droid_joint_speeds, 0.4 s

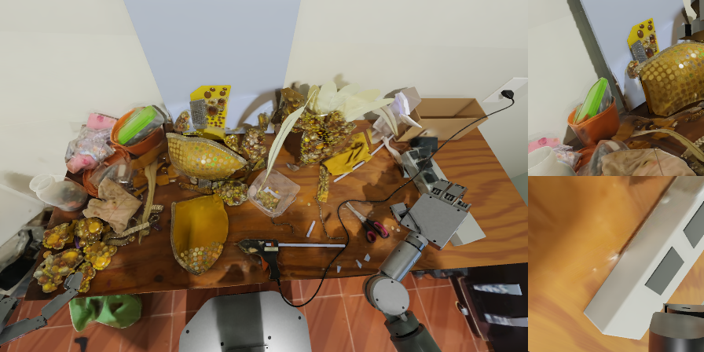R joints -102 107 -112 93 52 70 70, 444 -519 88, 12 -51 -85, -18 83 -52, 121, tips -62 -30 152, -101 -167 146, -77 -188 143, -6 -90 64. L joints -83 -46 -129 91 -113 -126 -12, 364 430 177, 94 0 -35, -1 -100 -2, 129, tips -62 47 147, -95 192 126, -73 218 119, -11 105 32. Camera 304 17 674, 43 -12 -90, -9 -99 9

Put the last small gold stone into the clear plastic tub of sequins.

[-0.35, -0.48, -0.10, 0.47, 0.14, -0.59, 0.25, 0.00, 0.000, 0.000, 0.000, 0.000, 0.000, 0.000, 0.000, 0.000, 0.000, 0.000, 0.000, 0.000, 0.00, 0.00, 0.00, 0.00, 0.00, 0.00, 0.00, 0.00, 0.000, 0.000, 0.000, 0.000, 0.000, 0.000, 0.000, 0.000, 0.000, 0.000, 0.000, 0.000]
